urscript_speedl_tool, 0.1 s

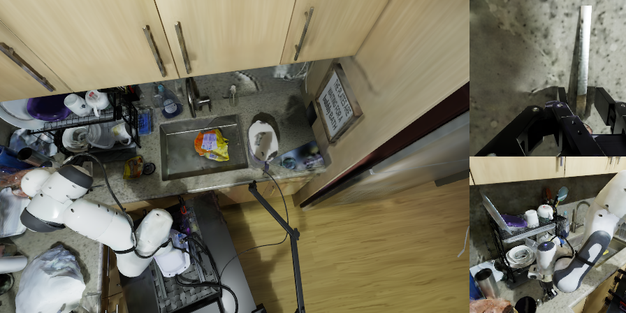R -830 1295 324, -1 100 0, 23 0 -97, 36. Camera 1464, 0 93 37, 100 0 0

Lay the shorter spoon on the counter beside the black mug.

speedl(in_tool([0.047, 0.002, -0.198, -0.02, 0.01, 0.01]), a=5)
rq_move(39)
